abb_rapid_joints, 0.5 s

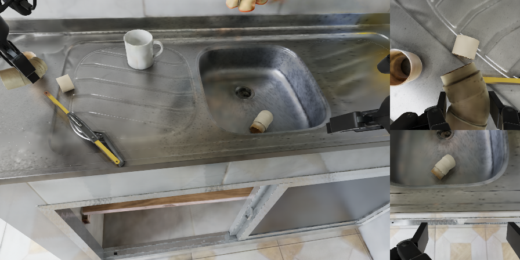R joints -72 -53 -113 -76 83 16, 371 -388 252, 48 2 -87, -1 -100 -3, 87. L joints -77 -103 -71 -90 79 59, 639 289 207, 14 -16 -98, -74 -67 0, 50. Camera 90 1 663, 59 -15 -79, -15 -99 7
T_ROB_R: MoveAbsJ [-72.3,-53.2,-112.8,-75.9,82.9,15.7], vmax, fine, tool0;
T_ROB_R: g_MoveTo 87.4;
T_ROB_L: MoveAbsJ [-77.4,-103.4,-70.9,-89.5,79.4,59.1], vmax, fine, tool0;
T_ROB_L: g_MoveTo 49.7;

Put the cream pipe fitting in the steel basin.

T_ROB_L: MoveAbsJ [-88.1,-110.6,-61.9,-90.7,79.2,55.5], vmax, fine, tool0;
T_ROB_L: g_MoveTo 9.8;
